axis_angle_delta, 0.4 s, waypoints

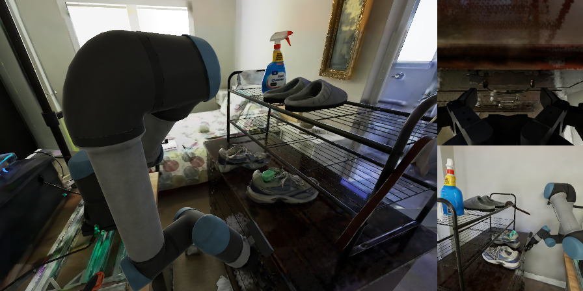R 465 -265 -107, 57 4 -82, 7 -100 0, 85. Camera 265 -545 474, 22 87 -44, 97 -25 -3

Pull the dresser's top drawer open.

position: -0.2 -0.1 0.1
